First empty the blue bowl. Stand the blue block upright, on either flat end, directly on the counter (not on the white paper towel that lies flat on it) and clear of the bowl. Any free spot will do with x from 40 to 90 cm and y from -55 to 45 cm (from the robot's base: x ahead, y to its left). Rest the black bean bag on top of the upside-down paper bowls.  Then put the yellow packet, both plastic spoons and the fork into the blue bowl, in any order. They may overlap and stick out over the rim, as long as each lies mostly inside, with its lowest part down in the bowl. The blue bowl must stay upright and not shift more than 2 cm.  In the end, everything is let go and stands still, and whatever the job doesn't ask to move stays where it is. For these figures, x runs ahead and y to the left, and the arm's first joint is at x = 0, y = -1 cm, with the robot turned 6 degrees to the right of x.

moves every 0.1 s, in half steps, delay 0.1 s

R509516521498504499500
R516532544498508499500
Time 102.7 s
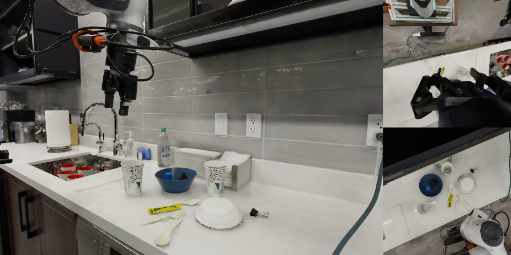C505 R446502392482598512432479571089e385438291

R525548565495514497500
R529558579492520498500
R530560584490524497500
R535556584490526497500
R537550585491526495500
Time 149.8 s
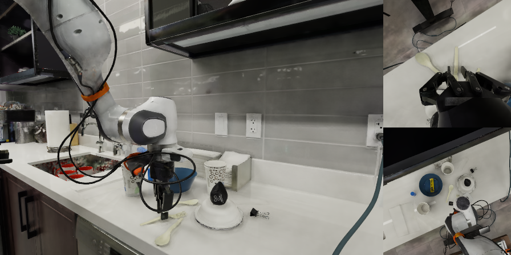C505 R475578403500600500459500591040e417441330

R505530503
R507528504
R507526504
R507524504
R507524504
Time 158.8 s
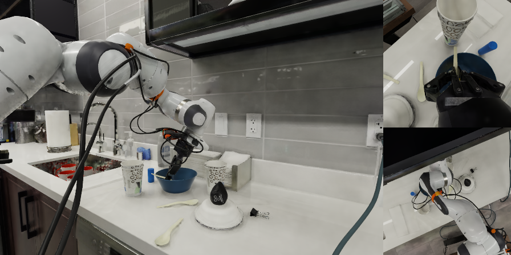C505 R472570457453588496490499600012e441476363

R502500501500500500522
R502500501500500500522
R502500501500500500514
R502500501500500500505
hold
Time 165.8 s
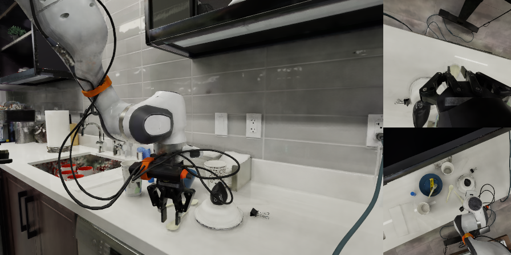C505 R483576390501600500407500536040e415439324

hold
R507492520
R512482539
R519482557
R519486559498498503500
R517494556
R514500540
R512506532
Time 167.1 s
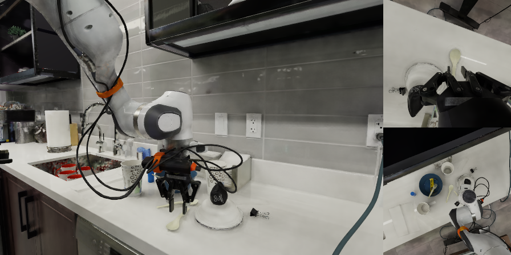C505 R487575402500600502406500533040e421442330

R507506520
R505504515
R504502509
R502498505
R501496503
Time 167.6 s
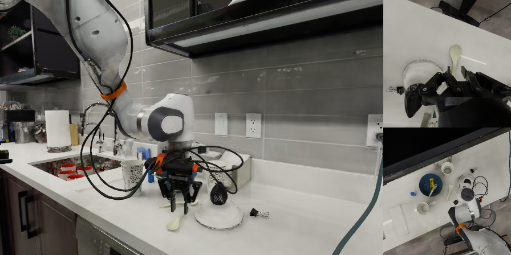C505 R488576405500600502406499533040e423443332

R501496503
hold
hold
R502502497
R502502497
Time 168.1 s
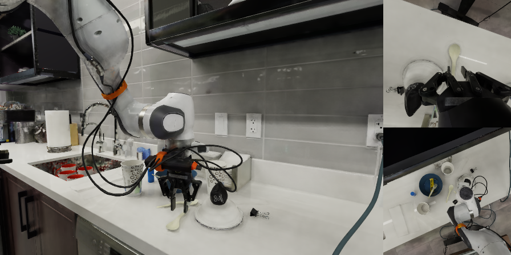C505 R488576406499600500406499535040e423443333

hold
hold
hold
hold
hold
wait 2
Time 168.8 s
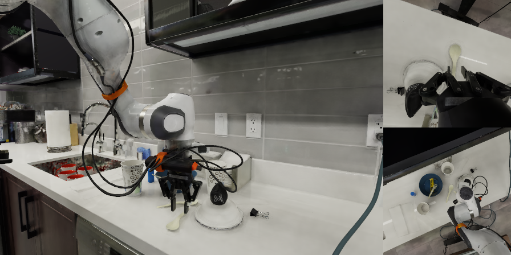C505 R488576405499600500406500535040e423443333

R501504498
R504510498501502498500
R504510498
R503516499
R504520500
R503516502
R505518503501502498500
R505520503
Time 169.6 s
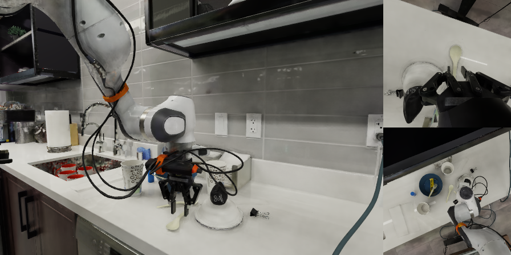C505 R488578405499600499407499536040e424444333

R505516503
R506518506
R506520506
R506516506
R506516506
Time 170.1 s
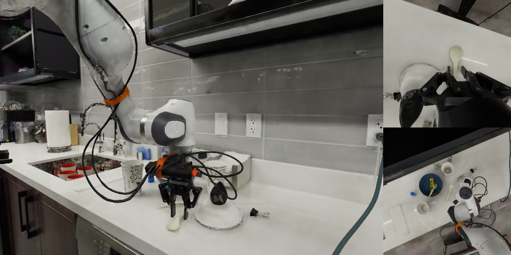C505 R488580404499600498407499536040e425445334

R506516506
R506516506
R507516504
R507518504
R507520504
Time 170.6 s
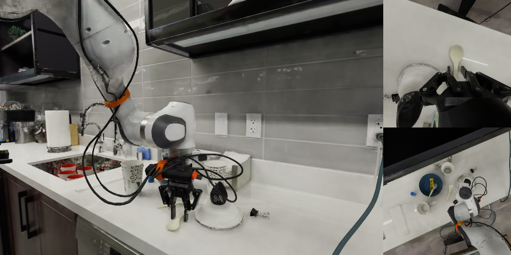C505 R488582405499600498407499536040e426445335

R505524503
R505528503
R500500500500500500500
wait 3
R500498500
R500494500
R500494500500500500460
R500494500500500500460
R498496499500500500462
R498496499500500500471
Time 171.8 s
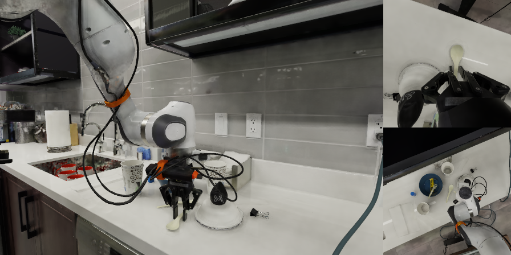C505 R488582405499600498407500536028e426445335

R497498498500500500481
R497498498500500500489
R497498498500500500489
R497498498500500500489
R497498498
R497498498
hold
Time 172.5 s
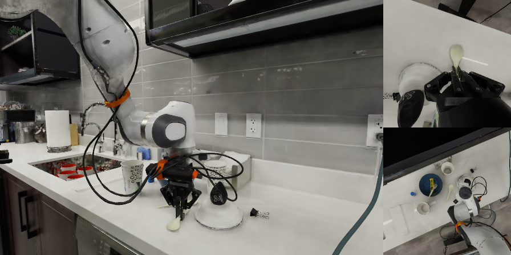C505 R488582405499600498407500536011e426445335

hold
hold
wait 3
R497468501
R496438502
R493412512498516496490
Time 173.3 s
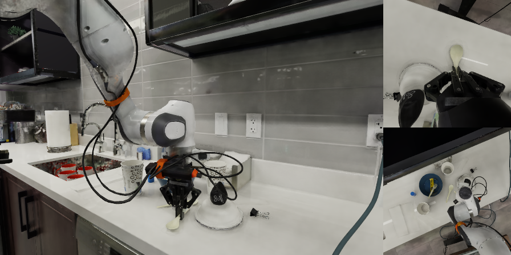C505 R488581405499600498407500536011e426445335

R490398522498530492490
R487404534496544486490
R489418540495550485490
R495434545494552483490
R500446553494552483490
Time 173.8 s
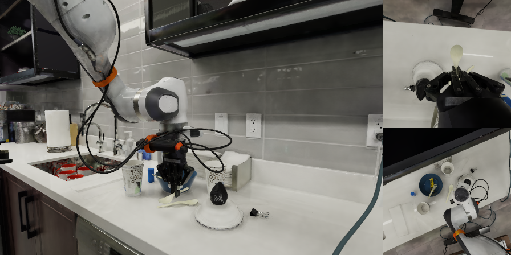C505 R484563409503600497417505555011e417440329

R502456561495554481490
R505462567496554482490
R506470575496554482490
R508476578496554482490
R512484585497554480490
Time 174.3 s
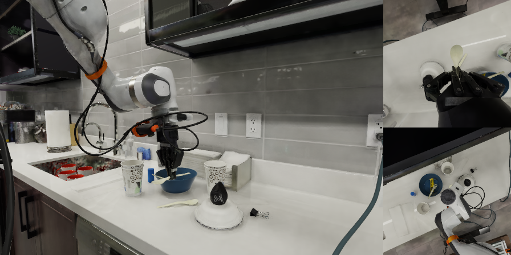C505 R481553418512599493441513580011e414440331

R511488589497552480490
R514494593500552479490
R515496596500552479490
R516500597503554479490
R518502598503554479490
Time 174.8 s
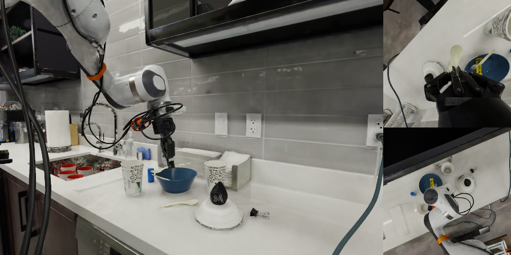C505 R480549430519597489469517594011e416443337

R521508597503552479490
R525510597504552477490
R529518599504552477490
R532522598505552475490
R537534597507552476490
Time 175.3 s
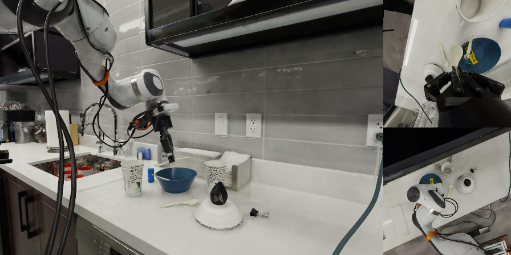C505 R479547445528595484507514599011e418450349

R541542594508552474490
R548554585509552473490
R552562578509550473490
R552572566507542476490
R551572556505530482490
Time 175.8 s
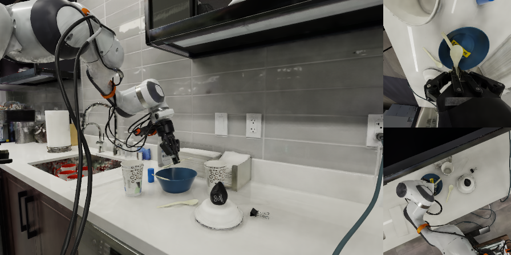C505 R483553458535591480539505592011e420460362

R548568546503522486490
R538550535501514489490
R532544529500508491490
R526540524501504494490
R521538519
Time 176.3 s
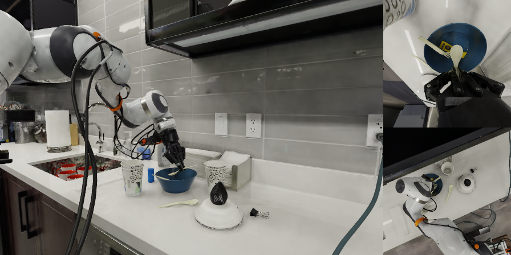C505 R488562462538590478550501587011e422468369

R521538519
R521538519
R520538521
R522540522
R521540524
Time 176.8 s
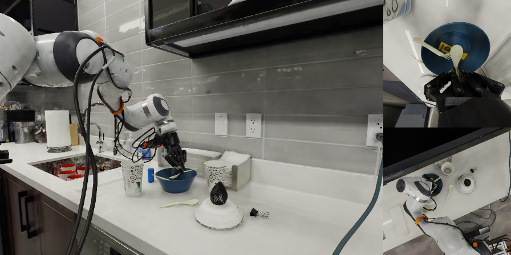C505 R489565462538590476550502586011e423470370

R519534523
R519528523
R518524522
R519522520
R517520519
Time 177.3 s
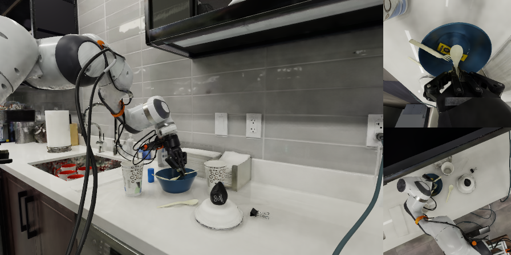C505 R489567462538590476551502586011e423472371

R517522519
R514520515
R512516511
R508508507
R505500503
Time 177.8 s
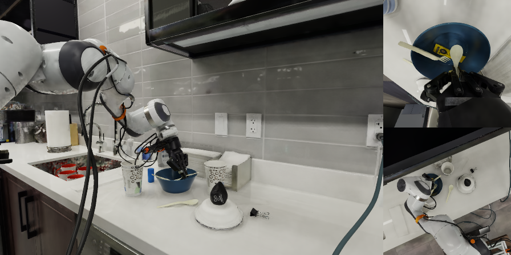C505 R491570465540589477550500587011e423474373

R502496501
R498494499
R497496498
R496498495
R496500495
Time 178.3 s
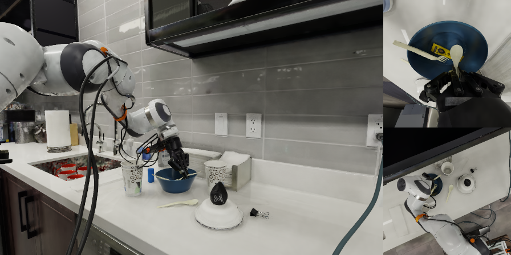C505 R492570465540589478550499586011e424475373

R496500495
R496500495
R496500495
R496500495
R496500495
R496500495
R497498494
R497498494
R498498495
R498498495
R498498496
R498496496
R499498497
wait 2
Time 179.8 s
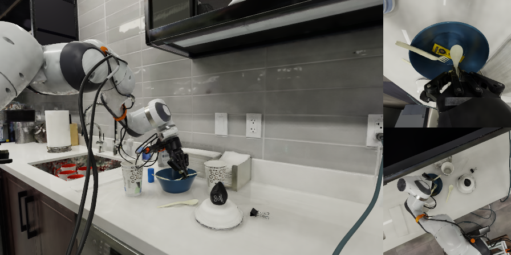C505 R492570465539589478550499586011e424475373

hold
hold
R500500500500500500523
R500500500500500500523
R500500500500500500523
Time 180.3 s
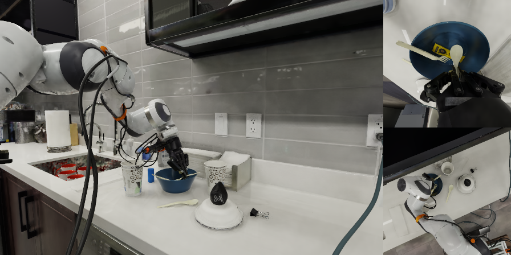C505 R491570465539589478550500586015e424474373

R500500500500500500514
R500500500500500500506
hold
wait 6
R493470501
R485440498
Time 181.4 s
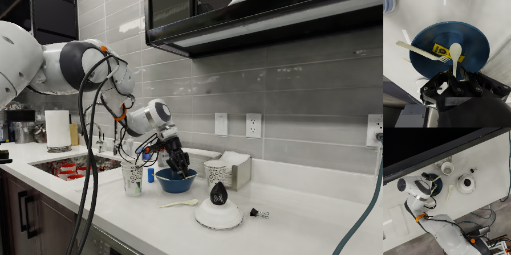C505 R491570465539589478550500586034e424474372

R474420481499488511500
R462412465498478520500
R458430440499468527500
R459448419500462532500
R461472407501458535500
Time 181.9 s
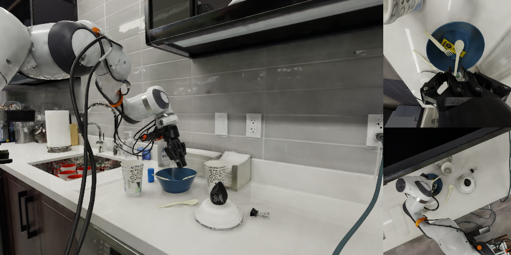C505 R488557461535592480541505591034e422465366

R463486403505456535500
R466502402506454533500
R465510404510454531500
R466520407513454530500
R466528410514454528500
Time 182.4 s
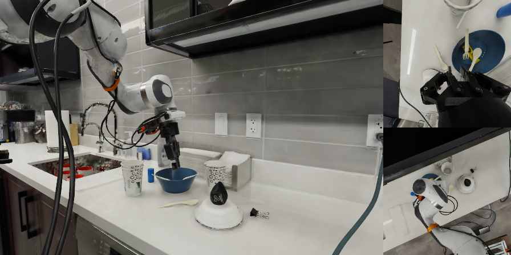C505 R482554444518598487512511599034e422451350

R469540418516454528500
R471550426516454528500
R478558442514464520500
R484556459514474512500
R489552475512482507500
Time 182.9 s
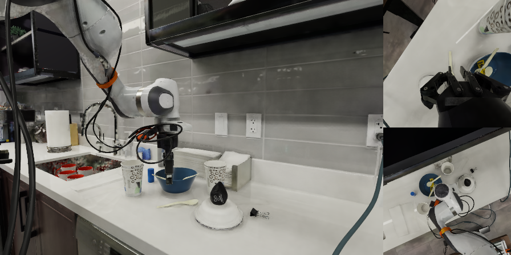C505 R477563428502600496484505599034e420445339

R493532492509490505500
R500526500508496502500
R505520507507498499500
R507522508507500499500
R508522509507500499500
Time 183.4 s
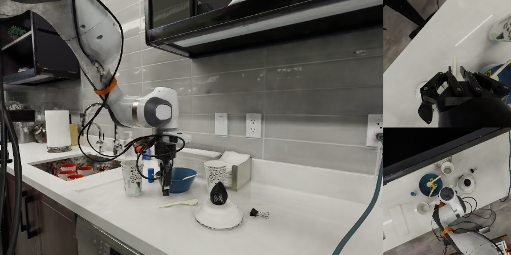C505 R475570424500600498478502597034e421445338

R509524512507502499500
R511524513507502499500
R513524514
R513526514
R514520515
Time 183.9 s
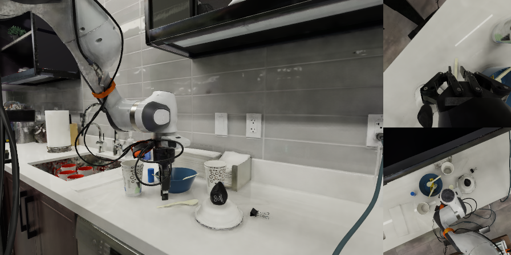C505 R474573423500600498477502597034e421445338

R513514517
R515510518
R515508518
R515506518
R515506518
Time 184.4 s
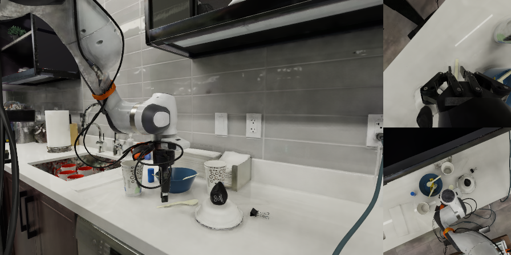C505 R474575423500600499477501597034e421445339

R513506514
R509506512
R507502511
R504500509
R503498506
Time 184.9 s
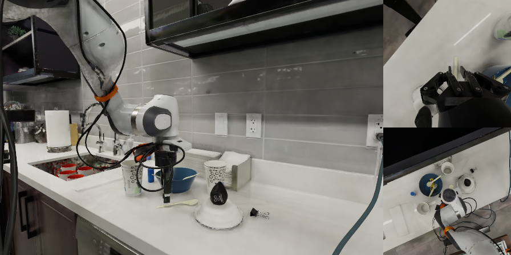C505 R475576424500600501478499598034e422446339

R501498503
hold
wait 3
R498506499
R500512500
R500510500
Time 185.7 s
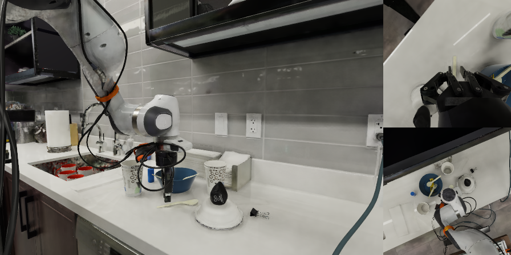C505 R476576425500600501478499598034e423446340

R500514500
R502516501
R503512502
R505514503
R504516505
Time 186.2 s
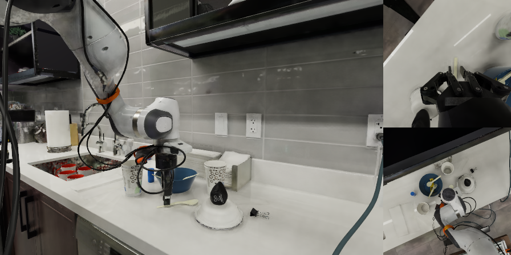C505 R475578425499600500478500598034e424447341

R505520503
R505522503
R505520503
R505518503
R506516501
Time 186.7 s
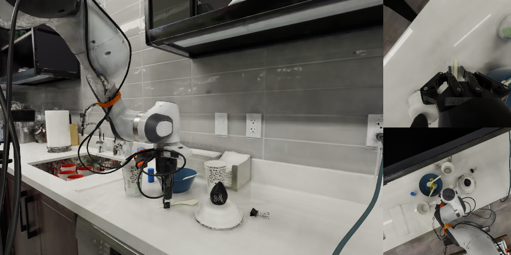C505 R475581425499600500478499598034e425448342

R506514501
R500500500500500500500
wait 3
R500498500
R500496500
R500496500500500500466
R500496500500500500466
R499496497500500500468
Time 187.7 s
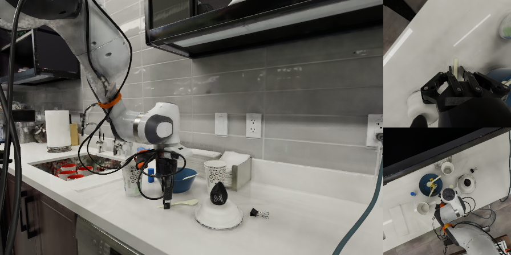C505 R475582425499600501478499598027e425448343

R499498497500500500478
R499498497500500500487
R499498497500500500491
R499498497500500500491
R499498497500500500491
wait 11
R498500496
R498500496
hold
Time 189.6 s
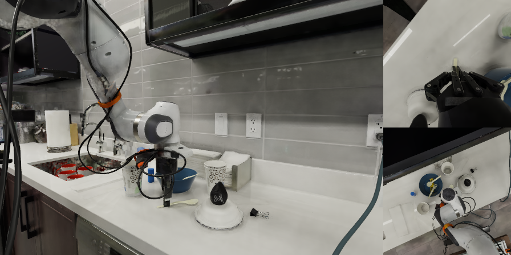C505 R475581426499600501478499598009e425448342

hold
hold
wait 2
R500470500
R499440502
R496400507496498511491
